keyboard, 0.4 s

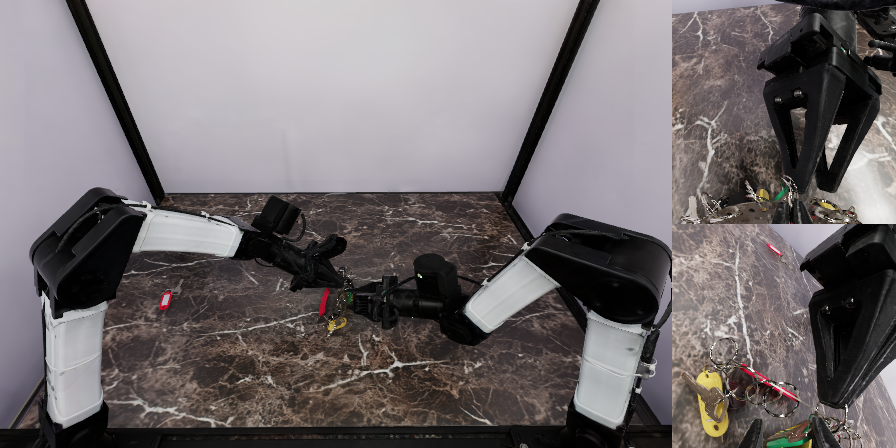R 35 584 436, -90 30 30, 3 -67 74, 30. L 3 561 461, 85 50 -14, -16 0 -99, 2. Camera 656, 0 65 76, 100 0 0

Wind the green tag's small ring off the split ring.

R> d14 r3 s6 k3 e1 j1 x1 L> r1 w1 x2
